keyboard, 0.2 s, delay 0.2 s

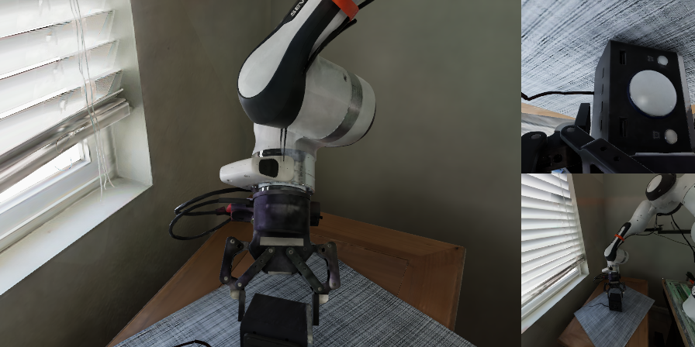R 21 449 435, -4 71 -70, 100 3 -3, 87. Camera 513, 0 48 88, 100 0 0

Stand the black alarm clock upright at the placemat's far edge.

> r15 w14
